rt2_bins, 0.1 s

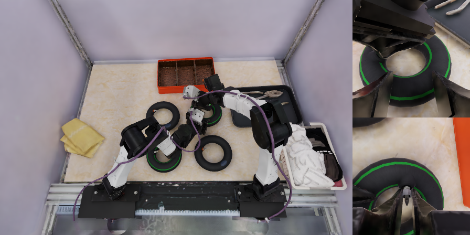R 410 -66 64, 31 56 -77, 95 -20 24, 12. L 344 -79 62, 83 -55 -8, -55 -83 1, 56. Camera -160 10 979, 48 4 -88, 1 -100 -4

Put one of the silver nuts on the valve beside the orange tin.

0 129 128 128 135 146 105 255 128 128 128 128 128 128 88
